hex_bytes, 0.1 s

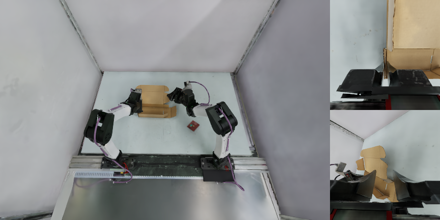R 38 881 625, -51 31 80, 72 66 21, 55. L -200 940 553, 2 79 62, 100 0 -4, 8. Camera 985, -1 87 50, 100 1 0

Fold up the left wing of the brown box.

7DD7F8821800800800601800800800800800800FD8
